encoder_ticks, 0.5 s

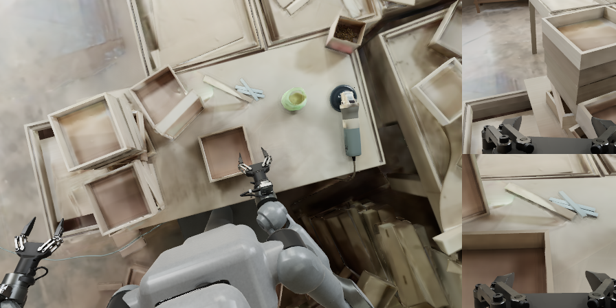R joints 59 -68 -152 142 25 -26 27, 287 -246 93, 77 -6 -64, -7 -100 0, 89. L joints 135 -50 -113 -122 -52 34 50, 291 455 320, 76 -31 -57, -38 -93 0, 89. Camera 268 -152 1215, 3 -1 -100, -33 -94 0
2714,1269,319,3663,2336,1753,2353,89,3578,1484,759,654,1456,2432,2614,89

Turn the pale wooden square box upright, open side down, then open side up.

2722,1271,321,3652,2344,1758,2347,50,3578,1484,759,654,1456,2432,2614,89
